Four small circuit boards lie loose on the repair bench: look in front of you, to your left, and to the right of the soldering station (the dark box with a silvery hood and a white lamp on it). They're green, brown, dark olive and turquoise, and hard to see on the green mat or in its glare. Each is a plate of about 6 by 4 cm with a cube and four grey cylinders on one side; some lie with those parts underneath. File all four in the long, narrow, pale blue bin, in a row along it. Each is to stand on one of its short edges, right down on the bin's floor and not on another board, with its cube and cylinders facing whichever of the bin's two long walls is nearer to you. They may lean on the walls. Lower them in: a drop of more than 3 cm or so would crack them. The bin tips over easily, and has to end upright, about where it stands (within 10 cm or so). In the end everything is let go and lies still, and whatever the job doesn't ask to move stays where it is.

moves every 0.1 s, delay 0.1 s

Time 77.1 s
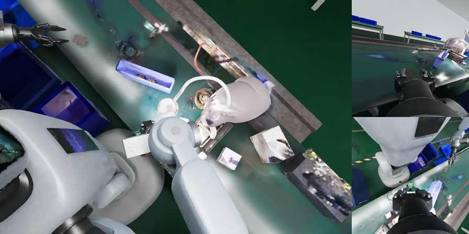C579 R471690276469594514475478594032e537598188 L382733389586547522535479409069e314617333

R490495524502491494490 L493507509506510502500
R489495530502488492490 L495508507506513502500
R491495527502490493490 L496507509505510502500
R494497529503491493490 L494507507505510504500e507509509
R494500533503489491490 L494507506505512505500e508508510
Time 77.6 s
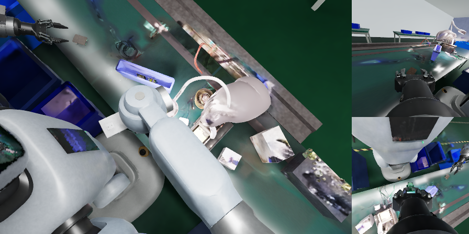C579 R464688288478597511455480587032e536589213 L381736392588547508516488402069e319623341

R494499530502491493490 L497504508505510504500
R498501531502491493490 L497505506504510505500
R501505536502489492490 L496506505504511506500
R500505533502491493490 L498504507504510505500
R505508532502492493490 L497503506504509506500
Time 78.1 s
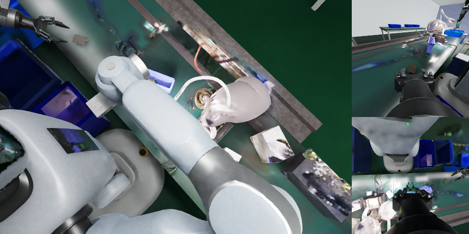C579 R461689303490599511436485576032e529584234 L379739393584554494496496400069e324626346

R508511533502490492490 L496504505504510507500
R510512533501490493490 L498501508504509506500
R514514531501491494490 L497503505503509507500
R518517530502491494490 L498502505503509508500
R518519529502491494490e501521517 L498502505503509508500
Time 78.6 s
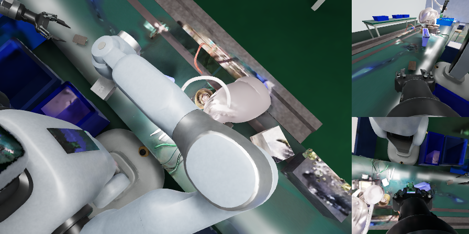C579 R465696319500599513422492562032e523585249 L378742394574565483478499403069e325626347

R512512518501495496490e506521510 L501499505502504504500
R513513515502495498490 L500500502
R520516520503491497490
R523520519502492496490
R516513514501496497490e506520504
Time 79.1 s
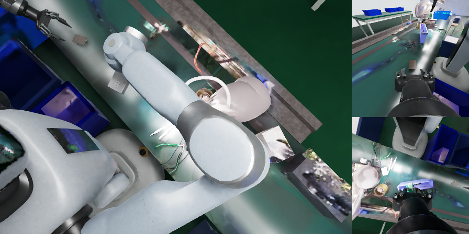C579 R473704329505598517413496549032e524594254 L378742395569570480472500404069e325627347

R514511510501496498490e509522500
R514511510502496498490
R515510508502497498490
R512508507501497499490
R511507505501498499490e508517497
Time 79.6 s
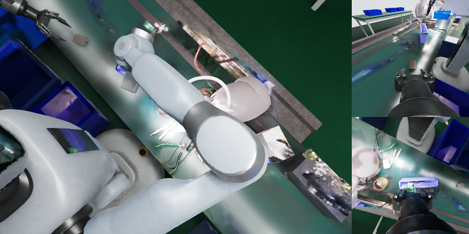C579 R479710333507598520409499541032e527601255 L378742395569570480472500404069e325627347

R510505505e508519496
R506505504500499500490
R507503505501498499490
R508504505
R508505503501499499490e505513497
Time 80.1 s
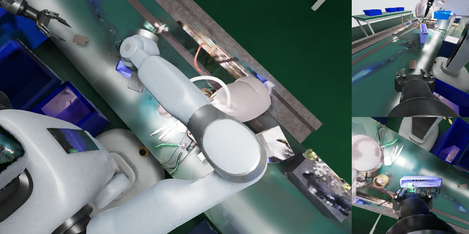C579 R482712335508597521407499538032e529606254 L377742395569570480472500404069e325627347

R507503503e506515497
R503501501
R503499502
R504499502
R504500501
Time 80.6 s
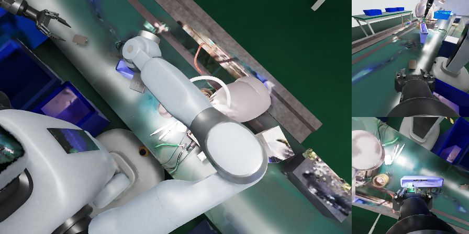C579 R483714336508597522407500537032e530610253 L377742395569570480472500404069e325627347

R503500501
R502500501
hold
hold
hold
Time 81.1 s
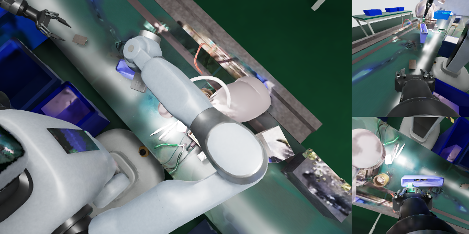C579 R484714336509597522407500537032e530610253 L377742395569570480472500404069e325627347

hold
L508508498500500500495
L515516495500500500495
L517514492499502499492
L512510493499501499494
Re503511498 L509510496
Re504512498 L509510496
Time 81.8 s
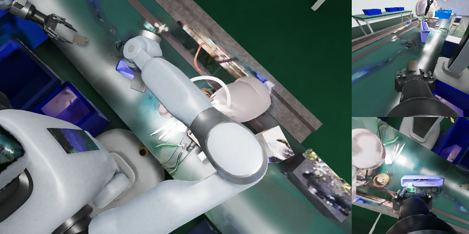C579 R484714336509597522407500537032e530610253 L383748394569570480472500404061e329627351

L508505497500501500460
L503501498500501500460
L501499500500500500466
L501499500500500500475
L502499500500500500475
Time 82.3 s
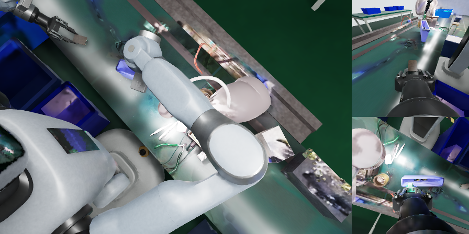C579 R484714336509597522407500537032e531612253 L385750393569570480472500404041e330627352

L502499500500500499475
L501496500500492499490
L499494498500484500490
L501494494500481499490
L508495494500482498490
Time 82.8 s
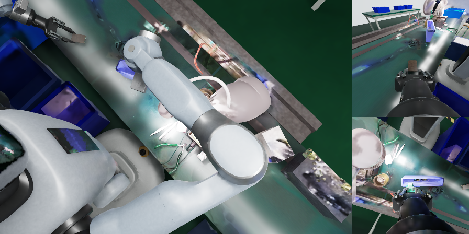C579 R484714336509597522407500537032e531613252 L383749393570571492488500401041e323626345

Re502509499 L509496494499482498490
Re502510498 L506498494499482499490
L505499493499482499490
L505499493500482499490e490490483
L505501493500482499490e493490488
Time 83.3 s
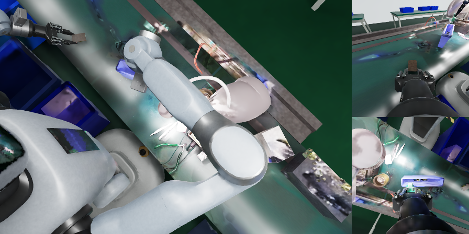C579 R484714336509597522407500537032e532615252 L384749393569570517523501403041e312624331

L505505491499482499490
L504504492498490499522
L504501493498498499522
L501499500500500500518
L501500500500500500506
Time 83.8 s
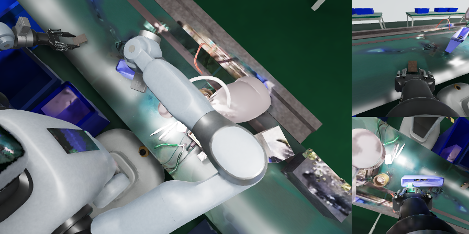C579 R484714336509597522407500537032e532615252 L385750391565570530542500409058e310621327

hold
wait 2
R501512500 L500499500503500494500
R501524501 L501499500506500488500
R500531499 L495503499506500487500
R499531500e499525504 L496502501506500487500
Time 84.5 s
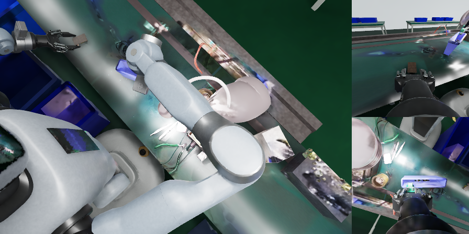C579 R485720336509597522407500537032e532619252 L387749391573559534542500409061e311624329

R499529499e499525502 L496502501506500488500
R497525498 L497502501506501489500e486539473
R498516499 L497501503504500492500e481538463
R499513500 L498500505504499492500
R499513501 L500497505505499491500
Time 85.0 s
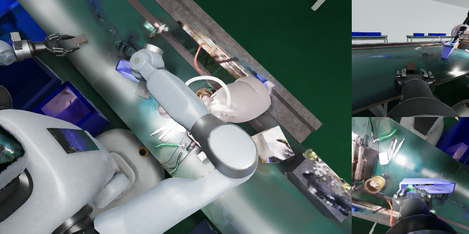C579 R485731336509597522407500537032e532628253 L386749390584540537541499409061e309638325

R498512500 L497501502504499493500e494535469
R499510499 L498500502503500495500e497531472
R499508500 L498498505503499494500
R499508500 L498498504504499493500
R499508501 L497501502504500493500e506535476
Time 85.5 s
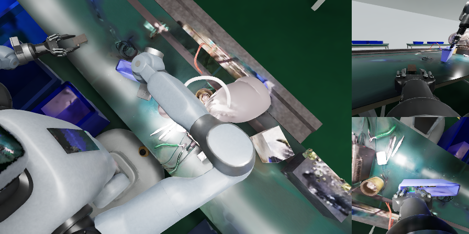C579 R485736336509597522407500537032e531631254 L386748391588526540541499409061e308654312

R499508501 L497501502503500493500e508536476
R499505500 L497500505502498496500
R499502500 L497500504
Le501504495
Le501504495
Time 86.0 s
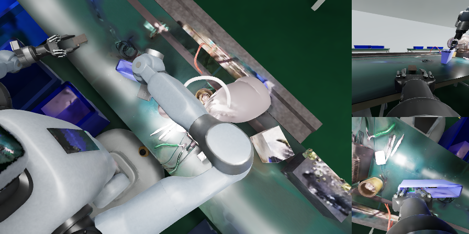C579 R485738336509597522407500537032e531632255 L385748391589517541542499409061e310665305

hold
hold
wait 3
L501501501500500500494
L502502501500500500494
R500500500500500500514 L501502500500500500460e502508491
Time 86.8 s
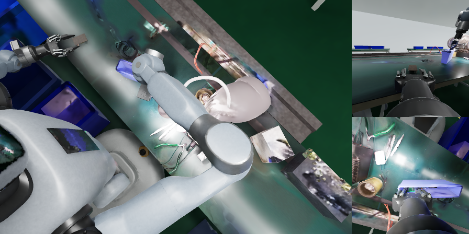C579 R484739336509597522407500537032e531632255 L386748392589517541542500409059e311666304

R500500500500500500513 L500502499500500500460e502507490
R500500500500500500511 L499500501500499500470
L500500500500500500475
L500500500500500500475
L500500500500500500475
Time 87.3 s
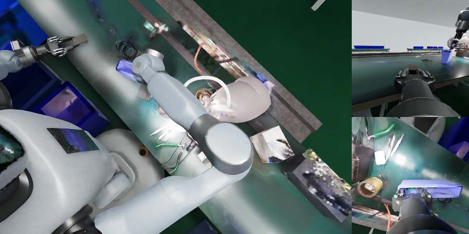C579 R484739336509597522407500537044e531631254 L386748391589517541542500409041e311667302

hold
R500488500 L500492500
R500476499 L500485500
R499461501 L501473500e492492481
R499455500 L501465500e492492474
R500462502 L501476499
R500475501 L503492498
